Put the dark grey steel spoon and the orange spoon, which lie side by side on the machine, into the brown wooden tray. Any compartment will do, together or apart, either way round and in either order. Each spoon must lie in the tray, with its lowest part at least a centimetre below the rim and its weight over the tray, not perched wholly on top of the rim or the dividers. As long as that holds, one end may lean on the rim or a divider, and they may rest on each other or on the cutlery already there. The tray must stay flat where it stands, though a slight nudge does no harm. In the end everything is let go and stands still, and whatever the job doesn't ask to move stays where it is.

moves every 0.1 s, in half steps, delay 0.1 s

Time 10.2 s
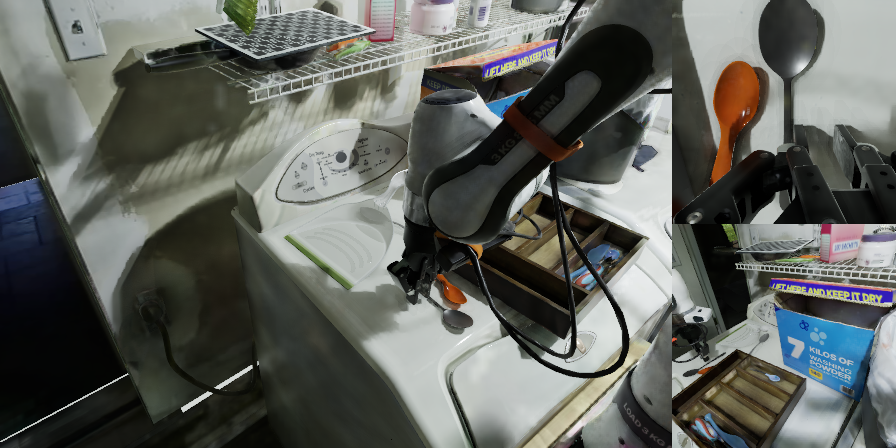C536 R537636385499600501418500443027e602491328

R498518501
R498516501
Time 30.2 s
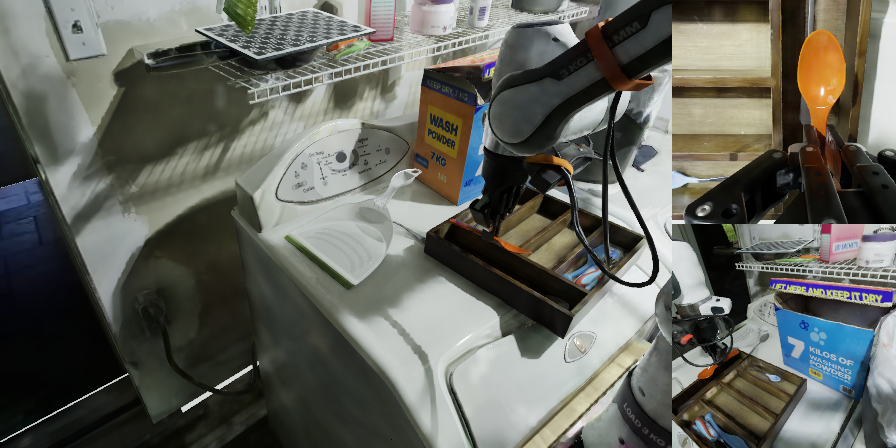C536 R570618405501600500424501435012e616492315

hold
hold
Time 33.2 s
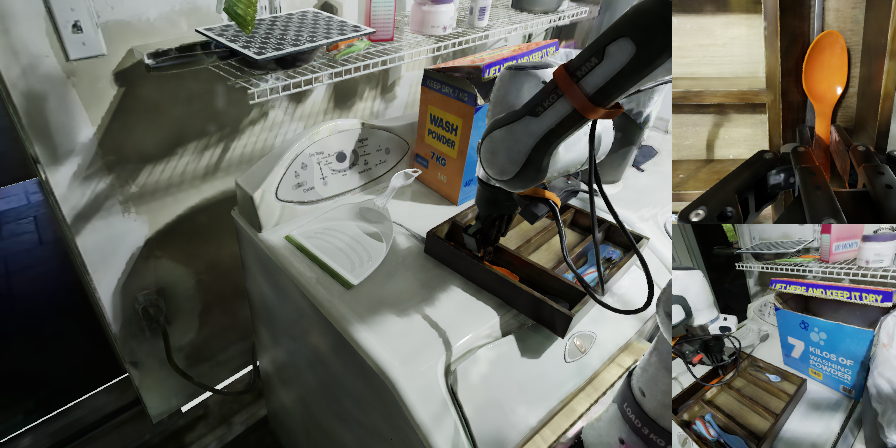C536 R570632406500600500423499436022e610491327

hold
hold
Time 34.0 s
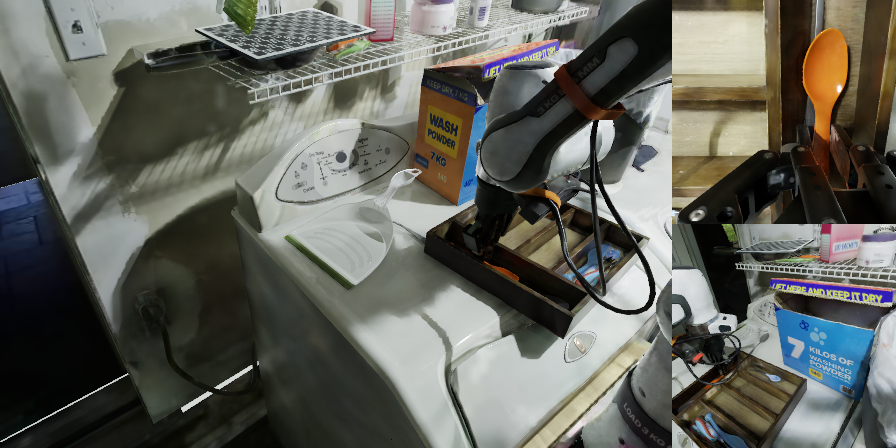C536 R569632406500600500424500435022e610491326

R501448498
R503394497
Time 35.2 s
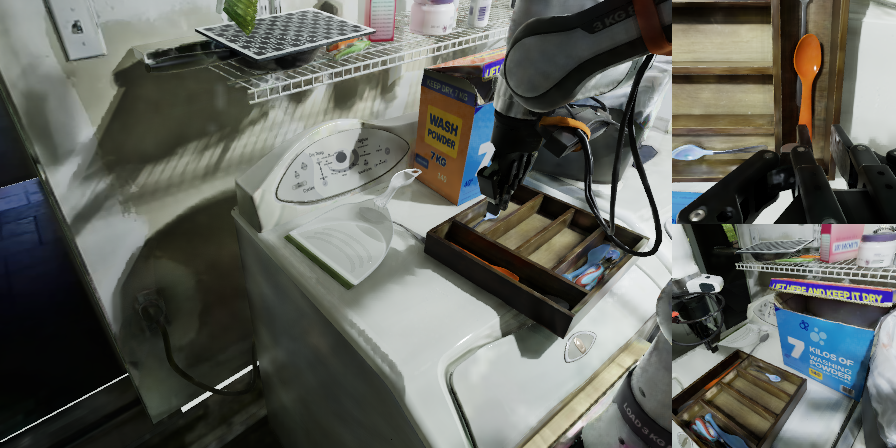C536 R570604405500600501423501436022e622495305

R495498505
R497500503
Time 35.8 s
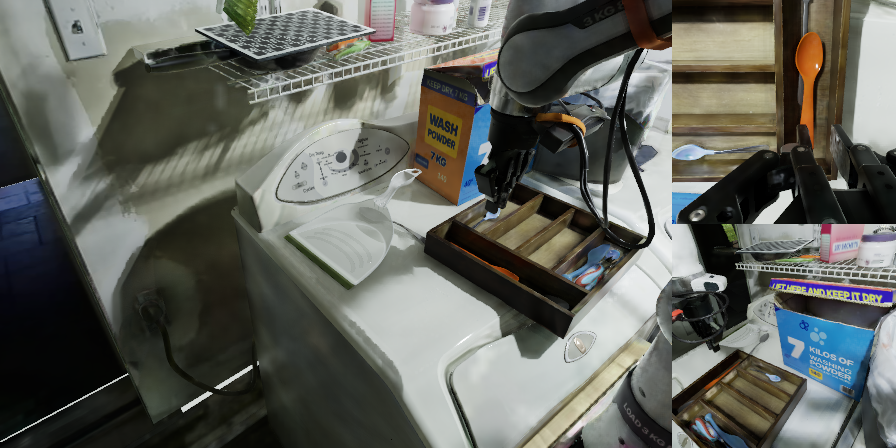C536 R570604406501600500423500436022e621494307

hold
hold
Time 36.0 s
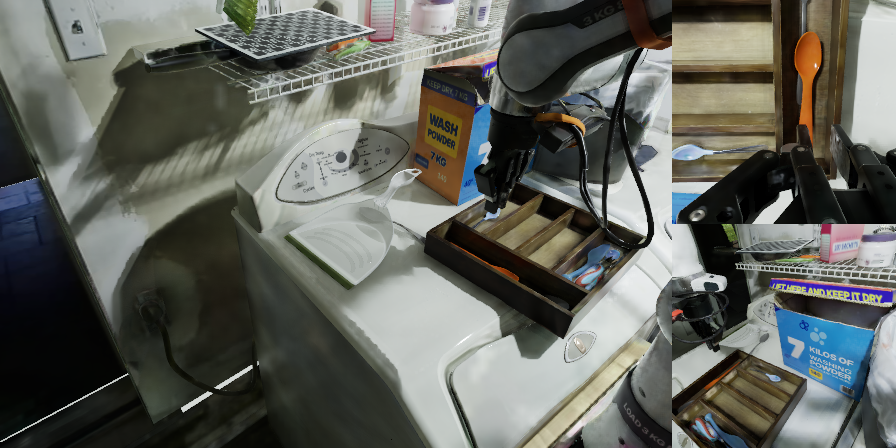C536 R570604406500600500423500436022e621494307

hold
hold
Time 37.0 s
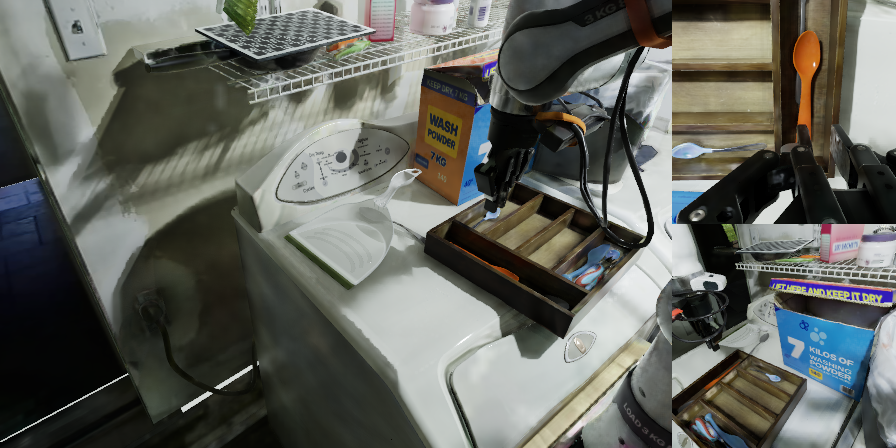C536 R569603406500600500423500436022e621494307

hold
hold
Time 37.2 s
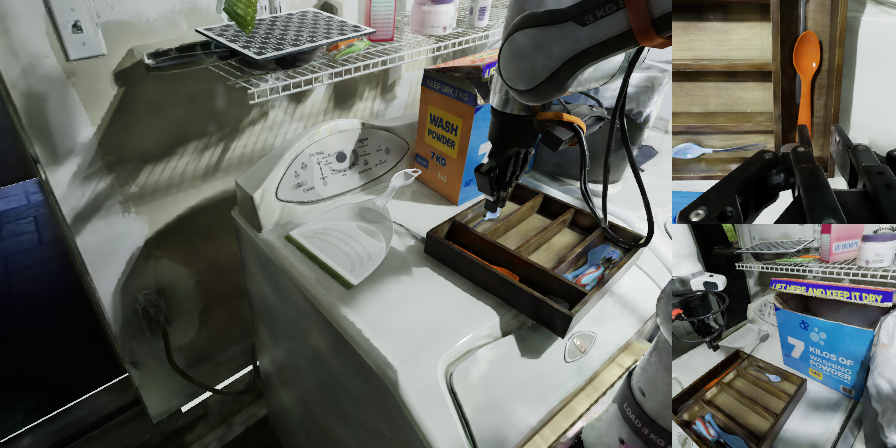C536 R569603406500600500423500436022e621494307

done
